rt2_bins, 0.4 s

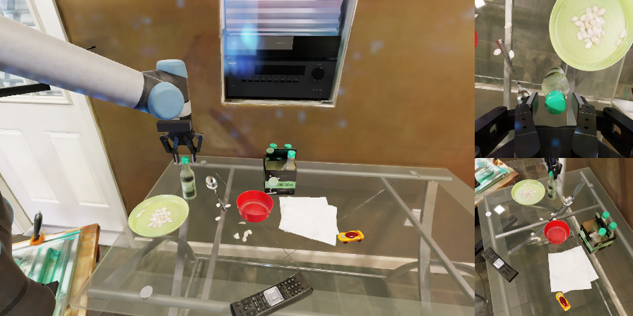R 436 275 163, 1 0 -100, -93 37 -1, 43. Camera 342 -405 549, 33 80 -50, 92 -39 -1

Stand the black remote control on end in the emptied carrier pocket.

0 128 114 165 120 123 150 37
